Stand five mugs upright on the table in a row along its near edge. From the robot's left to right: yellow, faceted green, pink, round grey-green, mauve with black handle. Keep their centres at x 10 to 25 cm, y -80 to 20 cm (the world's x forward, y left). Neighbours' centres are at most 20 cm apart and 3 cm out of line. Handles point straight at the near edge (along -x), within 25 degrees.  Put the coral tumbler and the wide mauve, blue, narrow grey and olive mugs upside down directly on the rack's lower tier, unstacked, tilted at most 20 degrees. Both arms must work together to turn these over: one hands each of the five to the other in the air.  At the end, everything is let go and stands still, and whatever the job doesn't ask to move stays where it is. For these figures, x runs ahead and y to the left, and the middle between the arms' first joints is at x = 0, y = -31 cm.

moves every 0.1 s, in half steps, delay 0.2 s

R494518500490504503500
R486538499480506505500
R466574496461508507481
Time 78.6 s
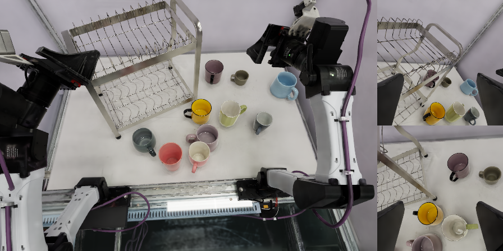C562 R551617377464532588591532526091 L435589347533483593579451463091

R446606494447510508481
R427640481434514503467
R420660466424516497480
R422664444425520485472
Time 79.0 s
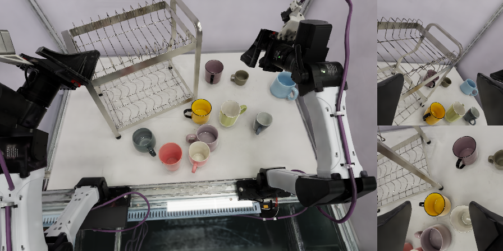C562 R544626377463545581590538521070 L435589347533483593579451463091

R431660431426522475485
R444656410435524459490
R459650399441526448500
R478638386454522435500
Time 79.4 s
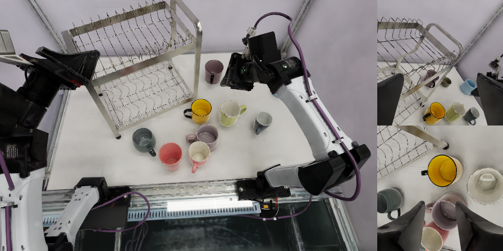C562 R527650368468574559593536505039 L435589347533483593579451463091

R494624383465520425500
R509596400481514431500
R520572417492510437500
R525542452499508456500
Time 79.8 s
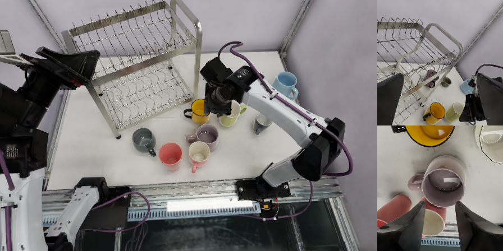C562 R517671350493592538600509499039 L435589347533483593579451463091

R524520474502506472500
R524508494503506482500
R524504498503506486500
R524504500503504486500
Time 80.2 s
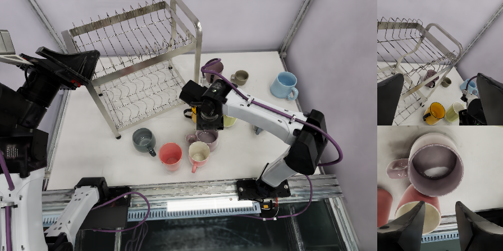C562 R515678341509593535600491499039 L435589347533483593579451463091

R522504498501504488500
R522504498501502488500
R522504498501502488500
R520504499501502488500
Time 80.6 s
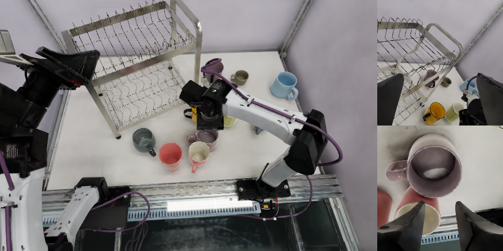C562 R516678342510593536600490498039 L435589347533483593579451463091

R514502499501502492500
R506502498
hold
hold
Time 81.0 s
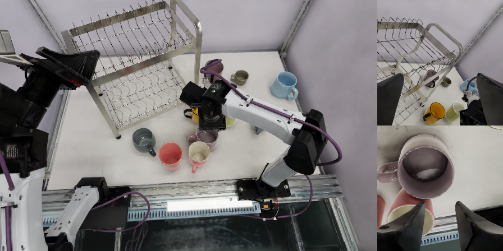C562 R518679342514592536599486497039 L435589347533483593579451463091

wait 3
R500506506502498502500
R501510512502496504500
R511524519502496506500
R516532527505496508500
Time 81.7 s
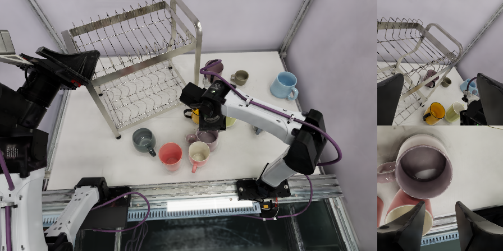C562 R519679341516592536599484497039 L435589347533483593579451463091

R524540532505496510500
R522542532507496513500
R508540529509496515500
R494542526511498515500
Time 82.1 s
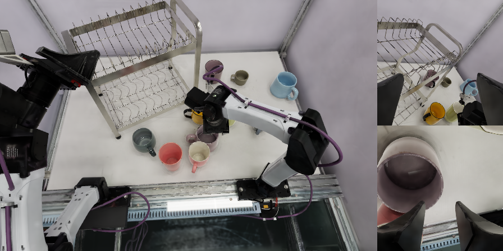C562 R524688342519592534598481497039 L435589347533483593579451463091

R485542521509498515500
R483542519509498515500
R483534519507498513500
R485530517505498510500
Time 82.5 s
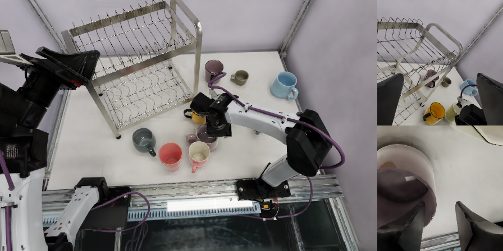C562 R527696343519592535598481497039 L435589347533483593579451463091

R487518515503498508500
R493512510502498506500
R493504508502498506500
R493500508502498506500
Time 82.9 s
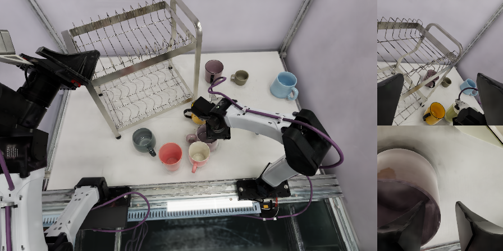C562 R527701343517592536598483496039 L435589347533483593579451463091

R493498510502498506461
R491498509502498506461
R493498510502498506476
R492498503500498506495
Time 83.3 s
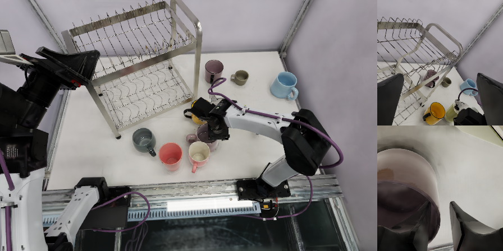C562 R527702343517592536598483496015 L435589347533483593579451463091

R492498503500498506495
R492498503500500506495
R494498502
R496496498498500504495
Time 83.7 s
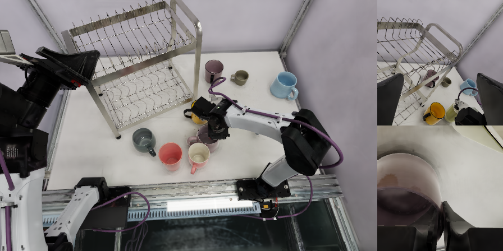C562 R527702344517592536599483497006 L435589347533483593579451463091

R498486496
R500476494498500500495
R502454494
R503432492
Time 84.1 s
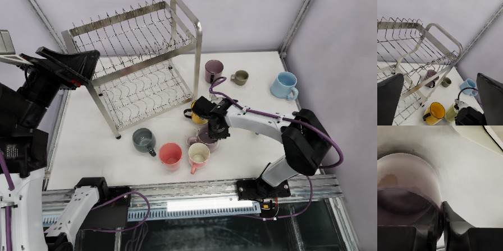C562 R527702344516592536599484498006 L435589347533483593579451463091

R498418498
R494410506504500504495
R489424509508500507495
R491442507508500507495
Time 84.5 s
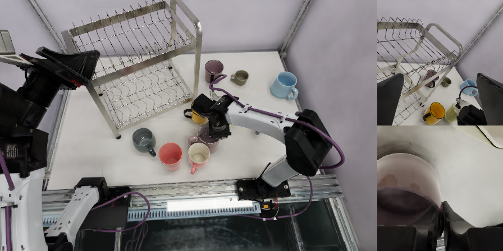C562 R528697343517593533598482498006 L435589347533483593579451463091

R496458504506500504495
R498464504
R496466506506500504495
R496466506506500504495
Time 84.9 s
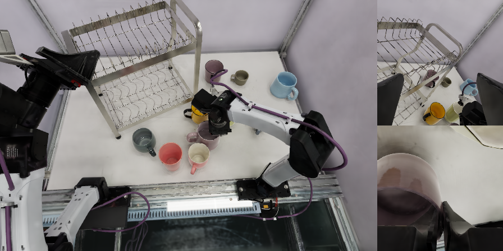C562 R527693344516593534599484498006 L435589347533483593579451463091

R494466506506500504495
R494466506506500504495
R494468506506500504495
R496478504
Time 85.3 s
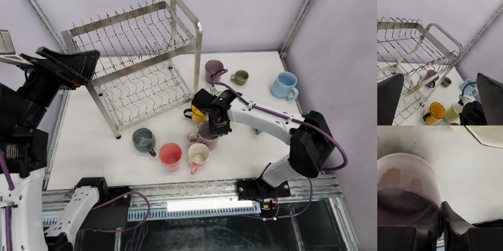C562 R527692344516593534599484498006 L435589347533483593579451463091

R500492502
hold
R500504500
R500504502
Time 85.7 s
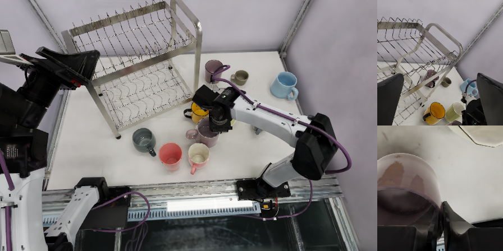C562 R526688344514592536599486498006 L435589347533483593579451463091

R500504502
R500504502
R500504502
R500504502
R500504502
R500504502
R500504502
R506498502 L500506500495498492500
R510492501498498498495 L502514500489496483500
R510470507501500508495 L512526497482494471485
R509448515505502518495 L519534491477494460485
R486426531511512545495 L529540482473494454475
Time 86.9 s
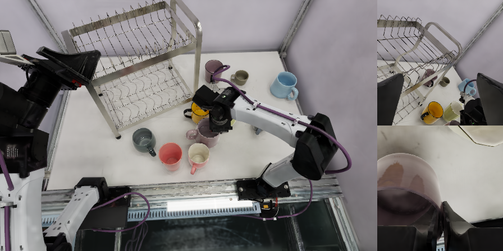C562 R527688344514592536599486498006 L436590347533484593577448464089

R457410541517518569495 L529540480473492450485
R413418546520520594495 L533538480475492448476
R374432551521520610495 L531536484475490448485
R347456544514514617495 L531534488477488448478
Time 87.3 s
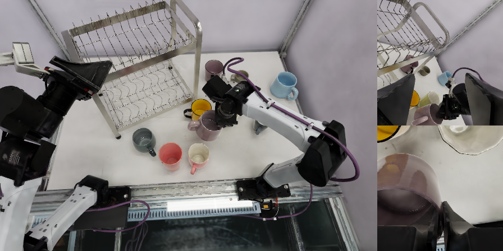C562 R528680349503592540600501491006 L445597343537490592563430467061

R337476531506510619495 L533530488479486448487
R341468511502502618495 L539528487479486448491
R346444499504498621495 L543520485482486447500
R361402484510490623495 L550518477482484441500
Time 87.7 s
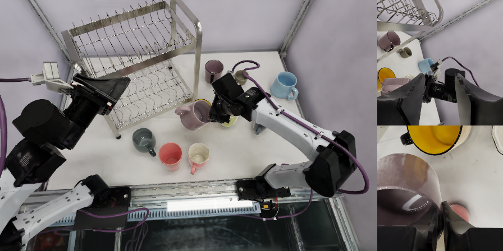C562 R514679353470584546589542481006 L456607339541497591547415476038

R372368471515484627495 L558522476480482438500
R395344453520476624495 L571534463476482436500
R416332434524468620495 L573538455472480436500
R443338430523466604495 L561538454476480440500
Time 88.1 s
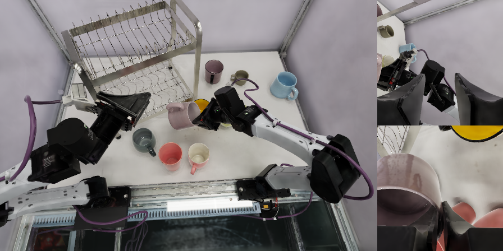C562 R501680351439565546562575477006 L470615332543499590528405485037

R461348429524466590495 L549534459478482446500
R474372442523472570495 L529522484485488461500
R483398453521478552495 L520510501490494471500
R486422467517482537495 L504496522495496480500
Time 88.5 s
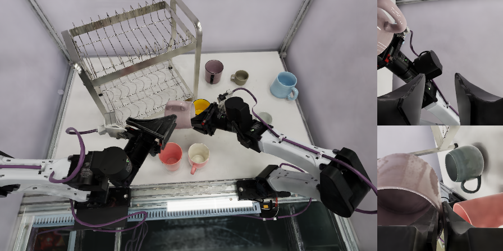C562 R495668343417536543532593484006 L485626322543502590511401497037

R490438475514486527495 L500494532499496488500
R489446479514486523495 L498498534498496494500
R491450479513486521495 L500498526
R491450479513486521495 L501500516500500498500
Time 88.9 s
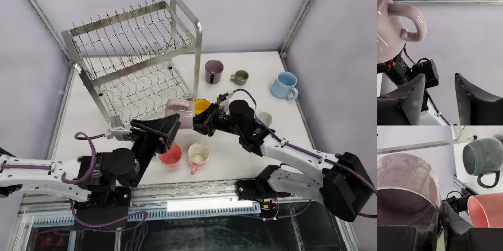C562 R495664341413527542523596487006 L486627325540501592502400500037

R491450479513486521495 L499500512500498500500
R491450481515488521495 L499500508
R491452483515490521495 L498500506
R493456487513492519495 L496498506
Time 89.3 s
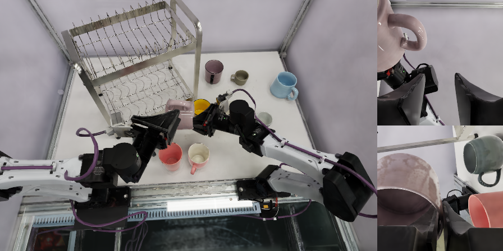C562 R495663340412526540522597487006 L486627328539501592502400500037

R494462494511494515495 L496496506
R496470498509498511495 L496498504
R498482502508500507495 L496498504
R500492504 L498498504
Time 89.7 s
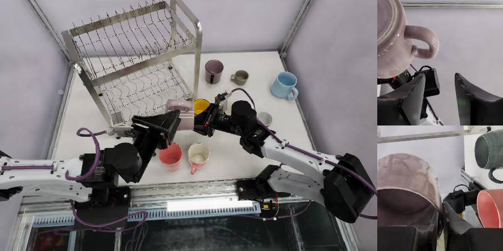C562 R494659338409519537516598491006 L487627328539501592502400500037

R500500504 L498498502
R500506504 L498498502
R500508504
R500510504
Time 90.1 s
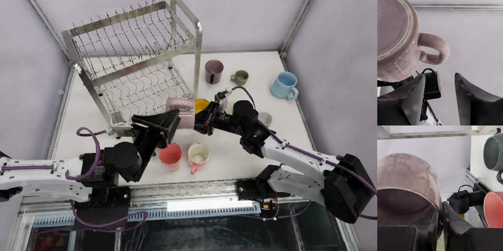C562 R494657338408514537513599494006 L486627329538501592502400500037

R500510504
R500508504
R500508502
R500508502
R500508502
R502506502
R502506502
R500506502 L500496500
R500506502 L502494500502500498500
R500506502 L502492502506500498500
L504492502508500499500
L506498502510498503500
L508500503510498503500
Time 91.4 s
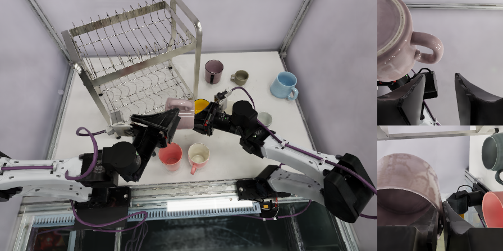C562 R493657338409515537514599494006 L486626329538499592500400499037

L508502503510498505500
L510504505510498505500
L508506505510498507500
L510504505512498505500
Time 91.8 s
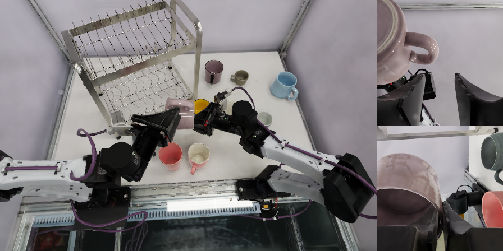C562 R493658338409515537514599493006 L487625329538495592500400495037

L512506505512500507500
L512506503512500507500
L514504507510502507500
L515506509510502507500
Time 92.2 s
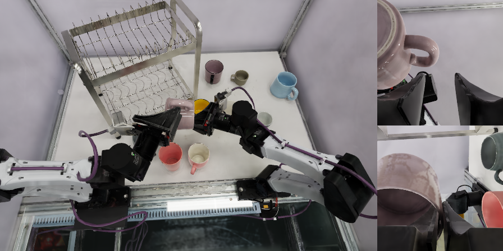C562 R493658338409516537514599493006 L487625330537492593501400490037

L517510517506504506500
L521514521503506508500
L518512529502506506500
L518508533502506506500
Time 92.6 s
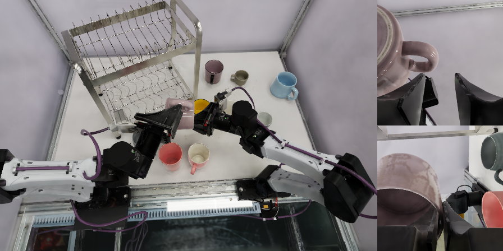C562 R493658338409516537514599493006 L488625332536489593502401487037

L518504531500506504500
L518500527500506502500
L517494519500506502500
L511488515
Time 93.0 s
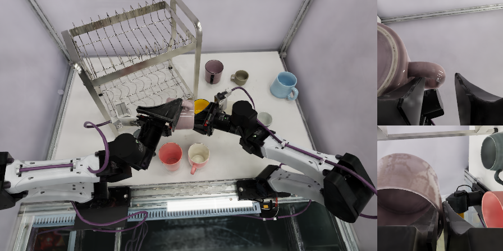C562 R494658338409516538514599493006 L488627338535489593505401486037

R500496496 L505488510498500500500
R500496494 L503488508
R500496494 L501488508498496498462
R500496494 L501488508498496498462
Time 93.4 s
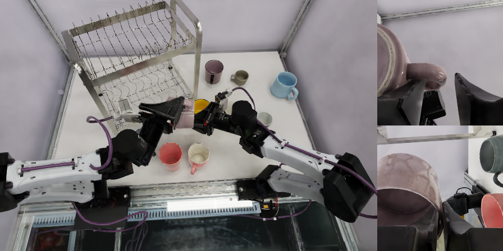C562 R494658339409516539514599492006 L489627340538489592506401486037

R500496494 L499488508500496496476
R498494494 L500486506500496496485
R498494494 L498486506500498496485
R498494494 L498486504500498494485
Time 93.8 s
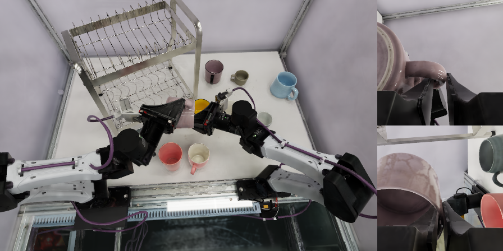C562 R494658339410517539514599492006 L490627340538490592507401486016

R499494492 L498486504
R499494492 L498488502500498494490
R497496492 L496488502500498494490
R497496492 L496488502500498494490
